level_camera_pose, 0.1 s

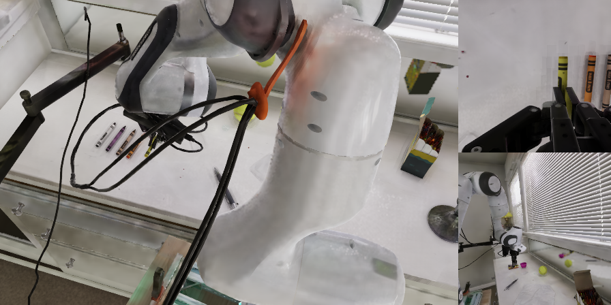R -186 797 648, -33 94 -2, -89 -31 33, 8. Camera 846, 0 79 61, 100 0 0
R453699412467594498411469533008

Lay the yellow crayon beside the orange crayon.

R449704415463593498413466536000
